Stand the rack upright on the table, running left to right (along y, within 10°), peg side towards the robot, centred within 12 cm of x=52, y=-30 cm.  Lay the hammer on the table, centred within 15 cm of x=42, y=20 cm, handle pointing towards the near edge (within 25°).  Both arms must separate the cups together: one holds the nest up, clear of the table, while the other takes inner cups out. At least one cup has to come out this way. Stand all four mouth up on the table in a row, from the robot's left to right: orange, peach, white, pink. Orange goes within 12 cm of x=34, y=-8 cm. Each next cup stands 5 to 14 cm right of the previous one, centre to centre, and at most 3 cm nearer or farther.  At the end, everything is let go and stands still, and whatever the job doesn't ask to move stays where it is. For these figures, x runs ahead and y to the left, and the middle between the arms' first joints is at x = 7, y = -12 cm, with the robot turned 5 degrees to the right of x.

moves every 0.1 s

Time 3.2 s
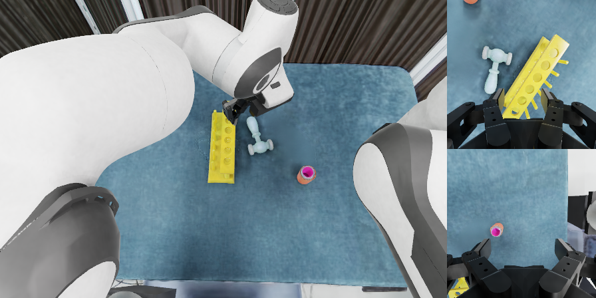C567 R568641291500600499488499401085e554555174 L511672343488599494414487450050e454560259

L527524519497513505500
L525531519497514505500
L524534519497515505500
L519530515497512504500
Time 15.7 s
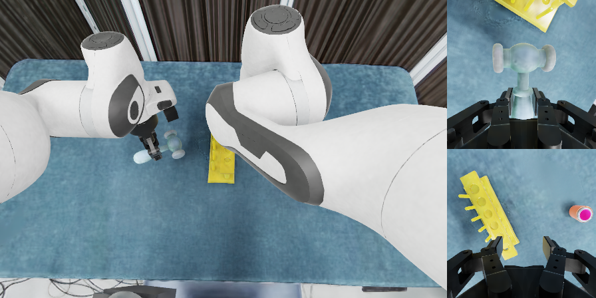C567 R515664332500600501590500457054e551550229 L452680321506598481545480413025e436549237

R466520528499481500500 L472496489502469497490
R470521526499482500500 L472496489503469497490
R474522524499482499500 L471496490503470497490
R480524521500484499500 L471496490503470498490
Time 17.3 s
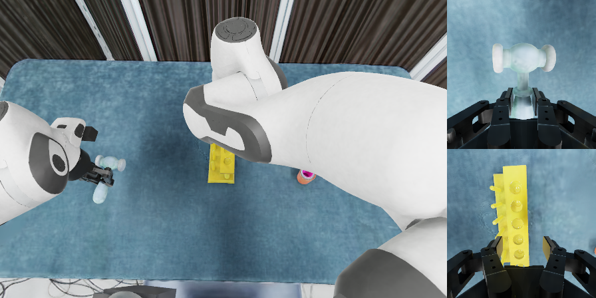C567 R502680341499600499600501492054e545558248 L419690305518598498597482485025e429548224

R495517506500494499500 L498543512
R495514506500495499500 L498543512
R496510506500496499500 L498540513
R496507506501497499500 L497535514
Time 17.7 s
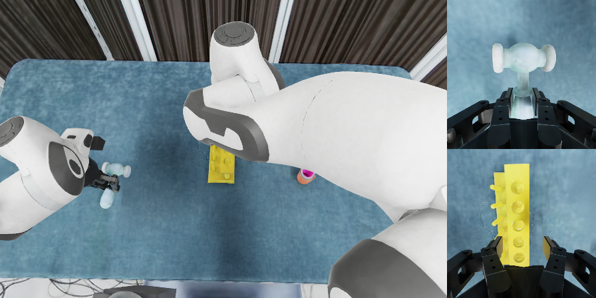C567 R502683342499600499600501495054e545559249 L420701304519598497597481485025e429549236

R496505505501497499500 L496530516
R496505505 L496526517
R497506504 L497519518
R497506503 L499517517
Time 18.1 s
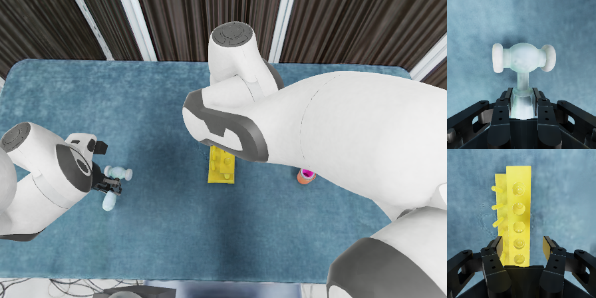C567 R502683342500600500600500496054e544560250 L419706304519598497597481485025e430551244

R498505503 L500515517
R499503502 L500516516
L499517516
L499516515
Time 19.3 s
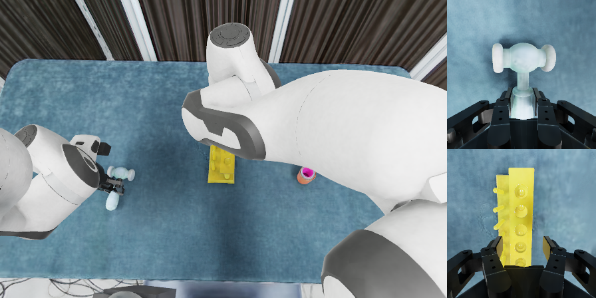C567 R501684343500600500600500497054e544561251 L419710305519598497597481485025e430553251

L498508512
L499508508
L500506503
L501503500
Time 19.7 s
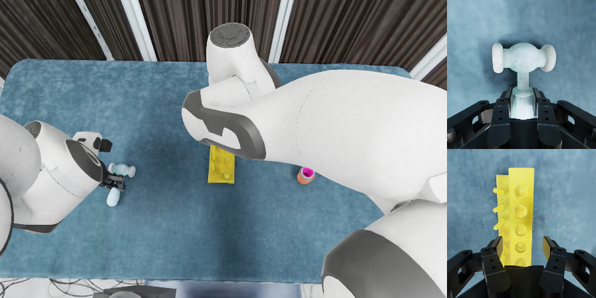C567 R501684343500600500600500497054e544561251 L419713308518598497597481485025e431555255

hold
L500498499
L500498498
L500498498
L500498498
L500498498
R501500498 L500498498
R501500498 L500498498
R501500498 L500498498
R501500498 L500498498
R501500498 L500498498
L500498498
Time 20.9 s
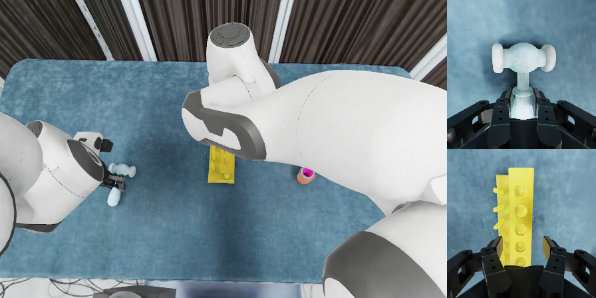C567 R501684343500600500600500497054e544560251 L419713308518598497597481485025e431555255

L500498498
L500498498
L500498498
L500498499
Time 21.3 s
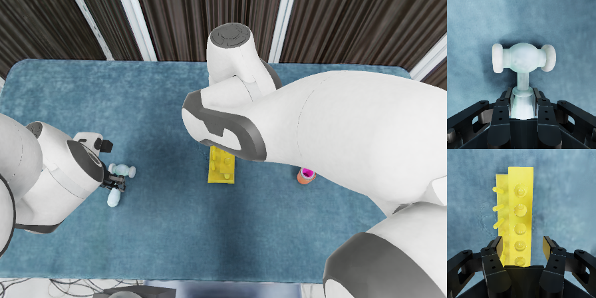C567 R501684343500600500600500497054e544560251 L419713308518598497597482485025e431555255

L500498500
L500498501
L500498502
L500498502
L500498502
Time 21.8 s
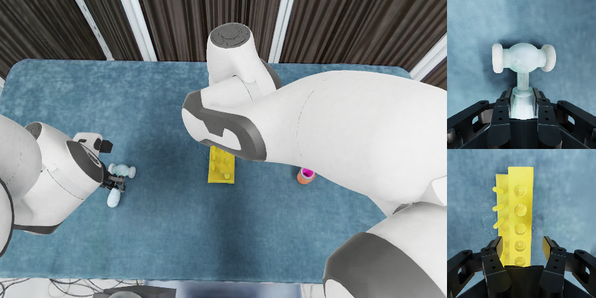C567 R501684343500600500600500497054e544560251 L419713308518598497597482485025e431555254

hold
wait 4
R499510500
R498518499500501500500
R497524499
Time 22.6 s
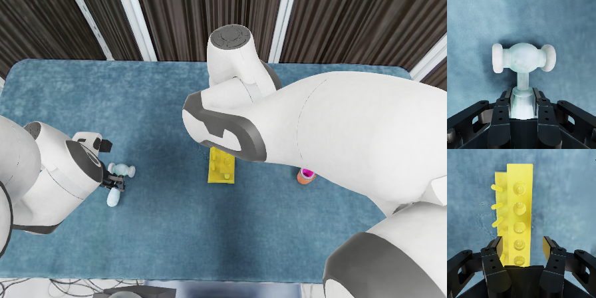C567 R502685342501600499600499497054e544560251 L419712308518598498597482485025e431555254

R496527501
R495526504
R495523506
R495520506
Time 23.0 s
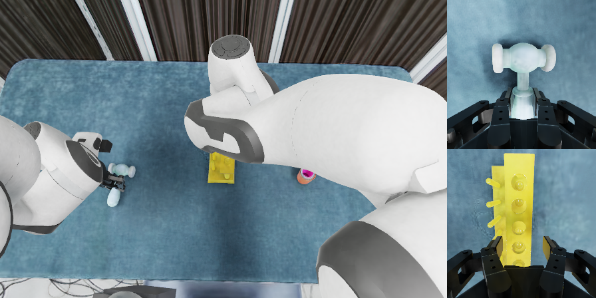C567 R502691341501600498600499498054e543562253 L419712308518598498597481485025e431555254

R496518506
R496517506
R496516505
R496515505
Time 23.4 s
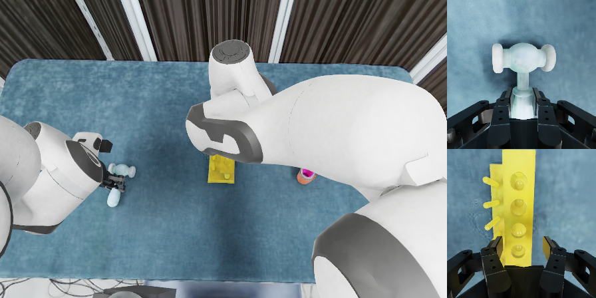C567 R502694341501600498600499498054e543563255 L419712308519598497597481485025e431555254

R496512505
R496510505
R496508506
R496507506
R496507506
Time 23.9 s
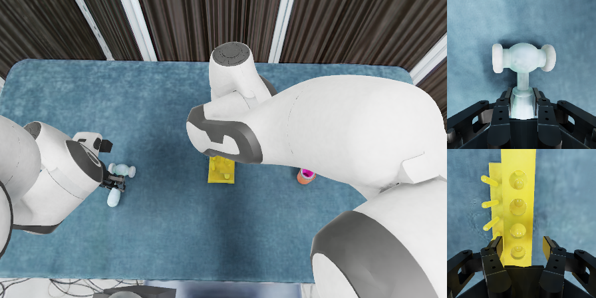C567 R502695341501600498600499497054e543563255 L419712308519598497597481485025e431555254

R496507506
R496507505
R497506503
R498503503
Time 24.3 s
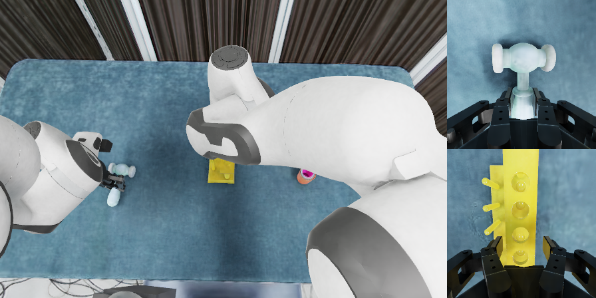C567 R501697341500600500600500497054e542564256 L419712308519598497597481485025e431555254

R499500502
R500498503
R499498503
R499498502
R499498502
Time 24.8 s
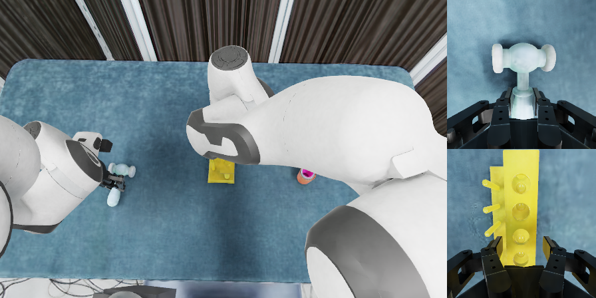C567 R501697342500600500600500496054e542564256 L419712308519598497597481485025e431555254

hold
hold
hold
hold
hold
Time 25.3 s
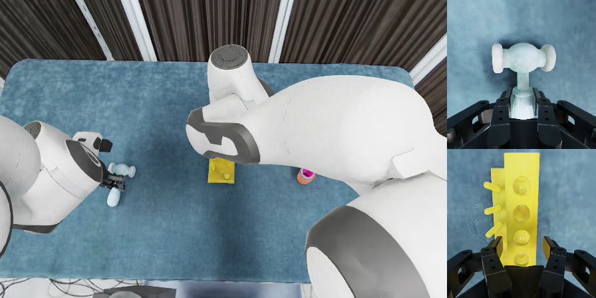C567 R501696342500600501600500496054e542564256 L419712308519598497597481485025e431555254

R500500499499501500460 L500501500500500500540
R500500499499501500460 L500501500500500500540
R500500499499501500460 L500501500500500500540
R500500499499500500464 L500501500500500500540
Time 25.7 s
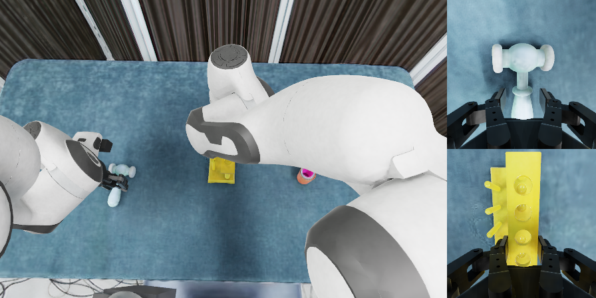C567 R501696342500600500600500496037e542564256 L419712308519598497597481485051e431555254

R500501499499500500464 L500501500500500500532
R500501499500500500464 L500501500500500500521
L500501500500500500510
hold
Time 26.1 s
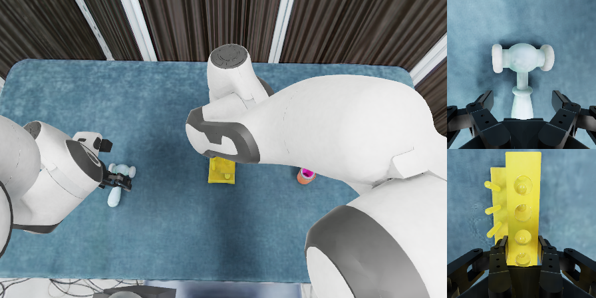C567 R501696342500600500600500496037e542564256 L419712308519598497597481485078e431554254

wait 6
R500481499 L499485500501503505500
R500461499 L499470500502506511500
R500442499 L503457500504508515500
R500426500 L511448499507509516500
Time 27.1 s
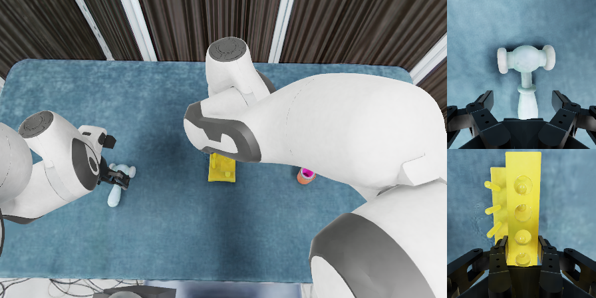C567 R501690343502600500600498496037e543563254 L417708309506600494597493478078e431553249

R504427500500496501490 L528453496508514510500
R510435500500493502490 L540462493506518503500
R515455500499485503490 L549474490504521500500
R518472501499480503490 L552483491502522499500
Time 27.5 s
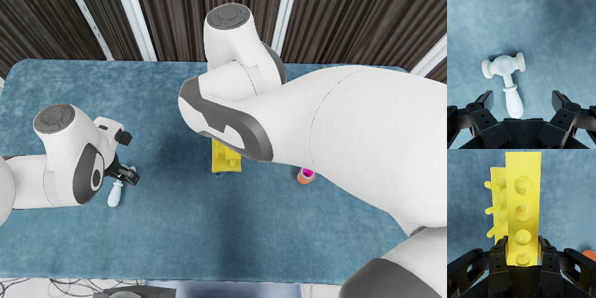C567 R503673344503600501600497505037e545557246 L428697310500600499593500463078e431549235

R515485500498483503490 L540490493501518500500
R515490500498481503490 L539491494501519500500
R515490500498479503490 L539491495501520500500
R512490499498482503490 L531491495501517500500
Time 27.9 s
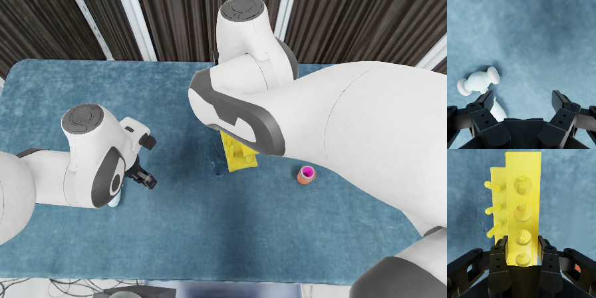C567 R509672346503600501597497524037e547557246 L440697309499600500585500447078e433548233

R514489500499481503490 L535489496500518499500
R516488501499479503490 L539487497500520499500
R513488500499482503490 L533487498501517499500
R515488501499481503490 L538487499501518499500
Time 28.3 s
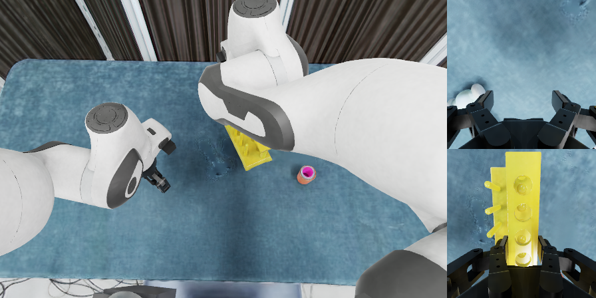C567 R513672347503600500591497541037e549557246 L450695309499600500575501433078e435548233

R516487501499479503490 L542487498501520499500
R513487500499482503490 L534488498500516499500
R515487500499481503490 L538488498500517498500
R516487501499479503490 L541488499500519498500
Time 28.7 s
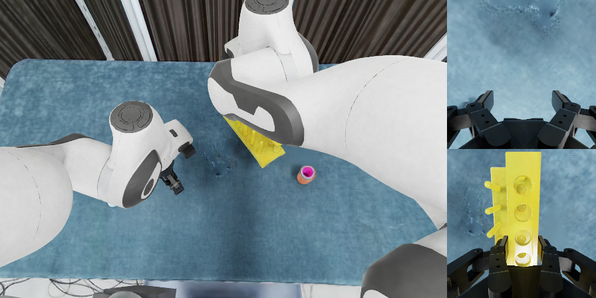C567 R518672349503600500581498558037e550557246 L460694309498600500562501422078e436548233

R513487500499482503490 L534490499500516498500
R514487501499481503490 L539491499500516498500
R516487501499479503490 L542492499500518497500
R512487500499482503490 L535494499499515497500
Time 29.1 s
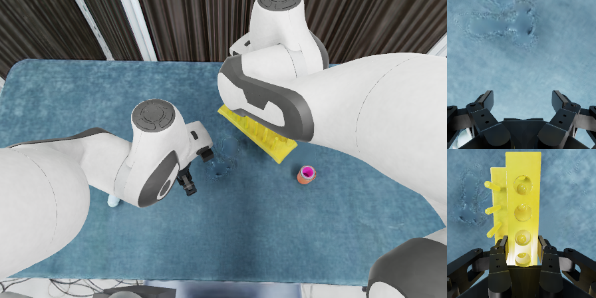C567 R523672350503600500569498573037e551557247 L471691309500600502548502412078e438548232

R515487501499481503490 L539496499501512491500
R517488502499478503490 L543498500503509485500
R512488501500482503490 L533500501503506487500
R514489502500481503490 L535502502505506486500
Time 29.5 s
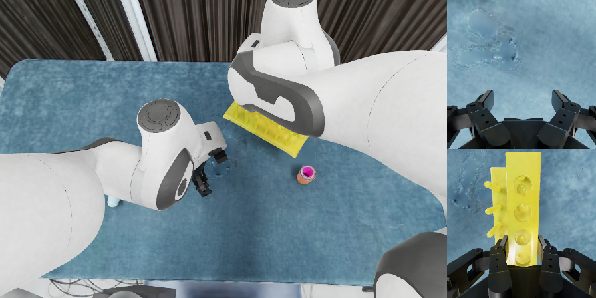C567 R528672351503600500554499584037e553557247 L483689309512599502541497409078e439548232

R516490503500478503490 L539503503506506484500
R512490502500482503490 L530504503506505488500
R514491504500481503490 L532505504507506487500
R516491505500478503490 L536504506507506485500
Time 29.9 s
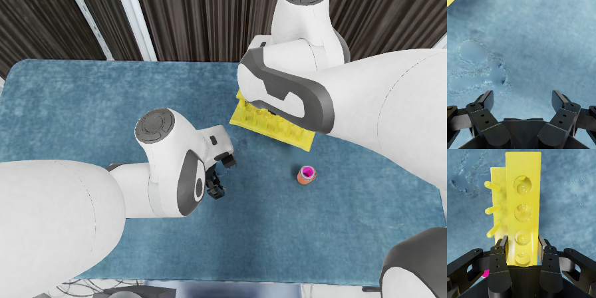C567 R533672352502600500536499593037e554557247 L494689308528596505536495407078e442549233

R511491504500483503490 L528503507506505488500
R513493505500481503490 L532504508507505488500
R513495506500478503490 L537504510508505486500
R509496505500482502490 L528504510507504489500
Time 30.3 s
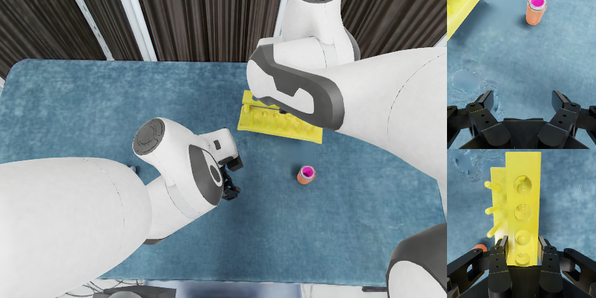C567 R538672353502600500518500598037e556557247 L504688308544590509530495405078e445550235

R511503506500484502490 L532505509507504488500
R511511507500484502490 L537505507506505486500
R509510507500487502490 L530504505505504489500
R506521508501491502490 L532505505505505489500
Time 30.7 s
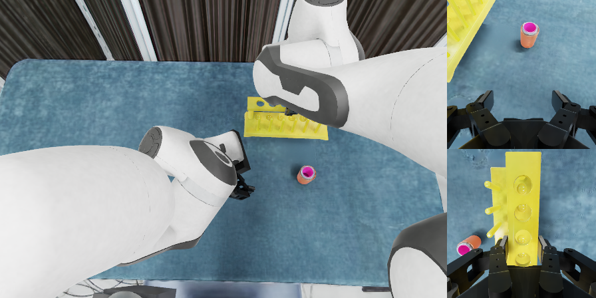C567 R541675353502600498505501600037e557558249 L514688309556582511525496403078e449551239

R503531507501495502490 L535504505505505487500
R501530507502496502490 L531504504505504488500
R502536505502497501490 L533507505506504487500
R503538504502497501490 L535509505506504486500
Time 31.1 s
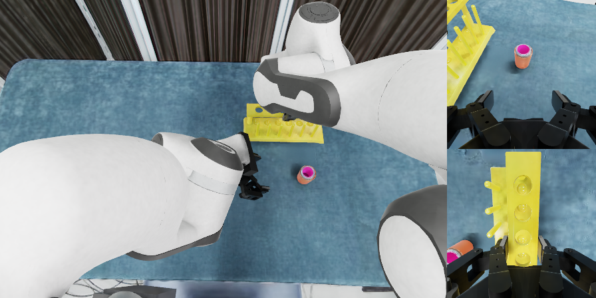C567 R541686354501600498503502600037e557562255 L525688309568572512520497402078e452553243

R503531502 L529510505506504488500
R504523501 L528514508505502487500
R504514501 L525517509505500487500
R505508502 L523517511505499487500
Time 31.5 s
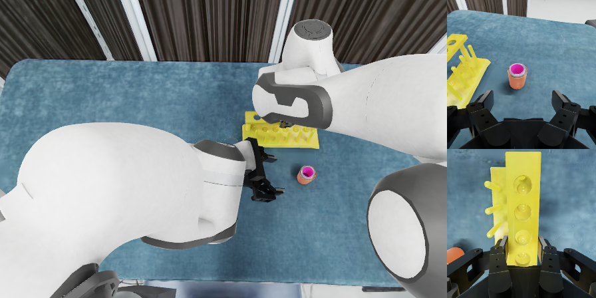C567 R540695354500600498502502600037e558565260 L535689309579561512516498401078e457555247

R505501502 L513516511504498492500
R505498502 L510515511504498493500
R505497502 L508513511504497493500
R505497502 L508512510504497493500
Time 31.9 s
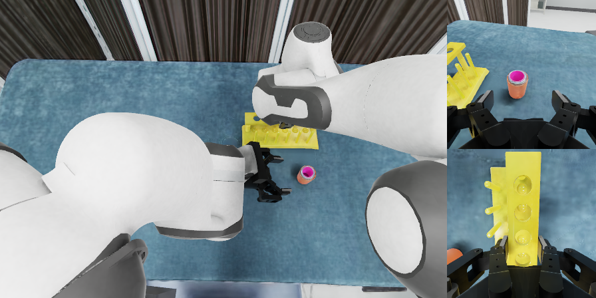C567 R540696354500600498501502600037e558566261 L539692310583554513517498401078e460559252

R505497502 L506513510503497494500
R505498502 L505513509503497495500
R505498501 L504512510503497496500
R505499500 L504512509503497496500
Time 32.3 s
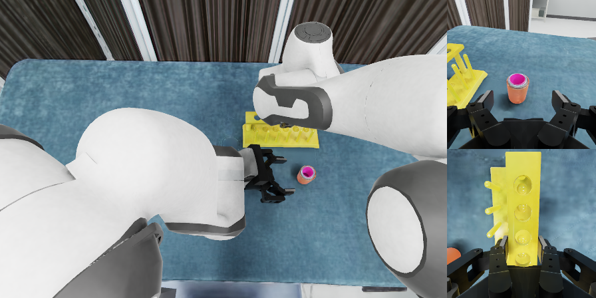C567 R541696355500600499501501600037e558566261 L542695311586549514518498402078e463561255

R503499499 L504511509503498495500
R501499498 L502509509503498497500
R500499498 L499508508503498498500
R500499498 L497507508503497499500
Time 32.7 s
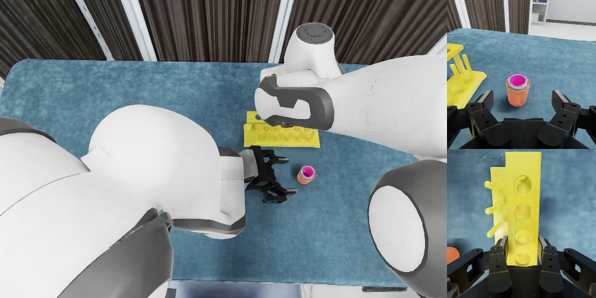C567 R542696355500600500502500600037e558566261 L543696311588546515518498402078e464563257

R500499498 L497505507503498499500
R500499498 L497504507503498500500
R500499498 L496504507502498500500
R500499498 L497504505
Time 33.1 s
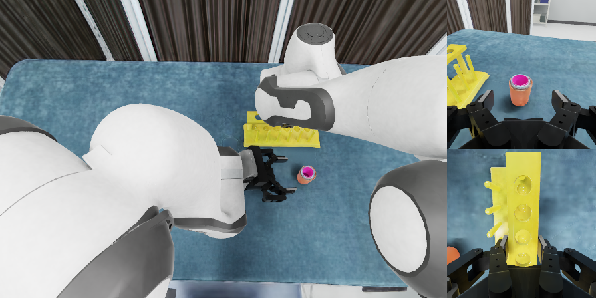C567 R542696355500600500501500600037e558566260 L543696312587546516519499402078e464563258

R500499498 L498504503
R500499498 L500503501
R500499498
R500499498
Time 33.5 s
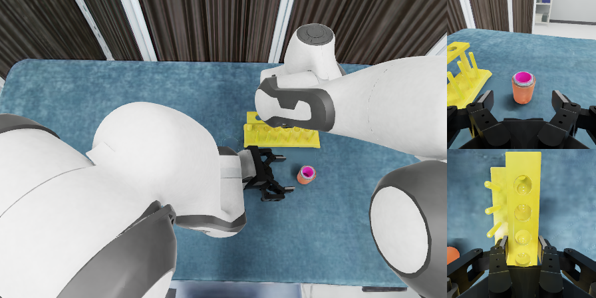C567 R542696355500600500501500600037e558566260 L542698313587546517520500402078e464564259

R500499499 L501499499
R499499499 L501498499
L501499499
hold
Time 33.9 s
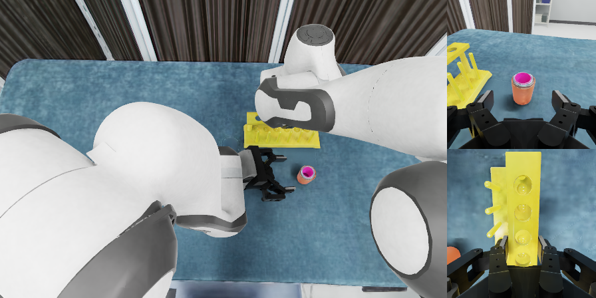C567 R542696355500600500501500600037e558565260 L543697313587545517520500402078e465564259

hold
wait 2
L505511501
L512524502
L512524502
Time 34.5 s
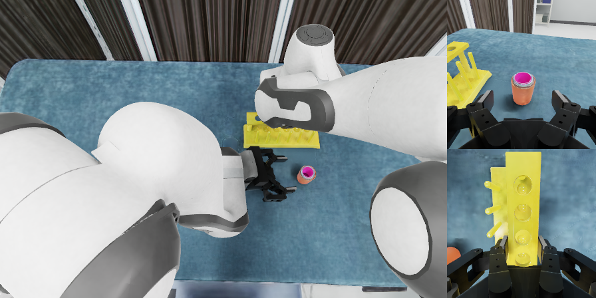C567 R541696355500600500501500600037e558565260 L544699313587545518520499402078e466565260

L517527503
L519526504
L517519504
L518516504
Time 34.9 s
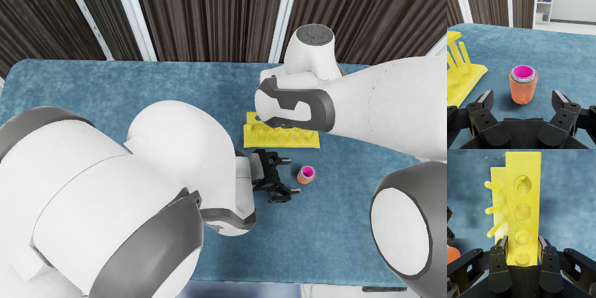C567 R541696355500600500501500600037e558565260 L548706314587545518520499402078e470570264

L518512503
L518510502
L514508501
L512508500
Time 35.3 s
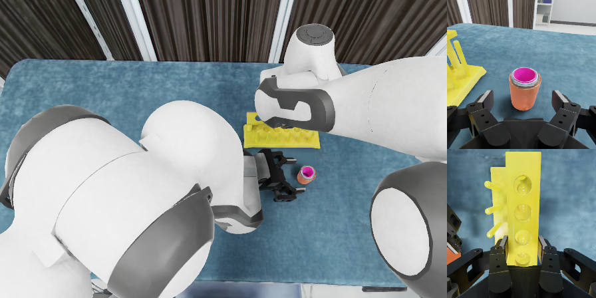C567 R541696355500600500501500600037e558565260 L552708315588544518520498402078e472573266

L511508500
L511508500
L511508500
L511509500
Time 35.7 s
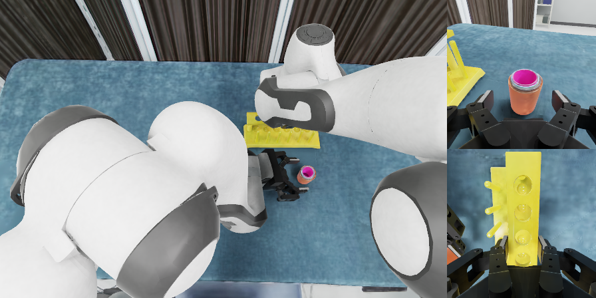C567 R541696355500600500501500600037e558565260 L555709316588544518520498402078e473574267

L510509500
L508508499
L505506499501501503500
L503505498501501503500
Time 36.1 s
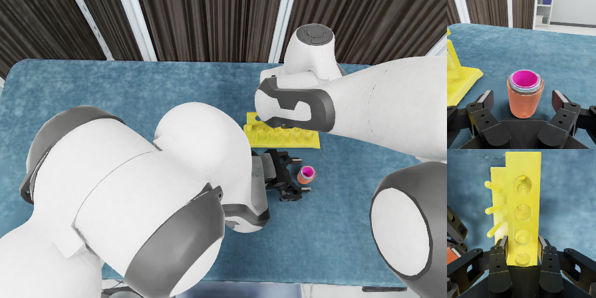C567 R541696355500600500501500600037e558565260 L556710316588544517520498402078e474576268

L502504498501501503500
L502504498501501503500
L502504498501501503500
L502503499
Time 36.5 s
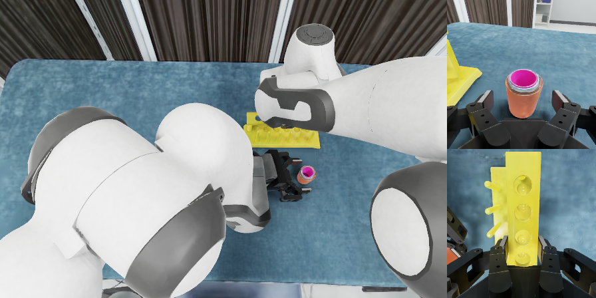C567 R541696355500600500501500600037e558565260 L557710315588545517520499402078e475576267

L501502500
L500502501
L498502502
L498501502
